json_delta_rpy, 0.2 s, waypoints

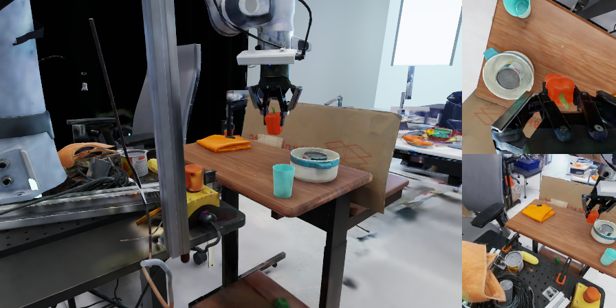R 552 -124 134, 4 1 -100, -47 88 -1, 40. Camera 17 -674 268, 56 78 -28, 81 -58 0

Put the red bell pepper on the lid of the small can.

{"arm": {"position": {"x": 25.9, "y": -34.6, "z": 5.5}, "rotation": {"roll": -0.4, "pitch": 2.2, "yaw": 0.5}, "grip": 0.00}}
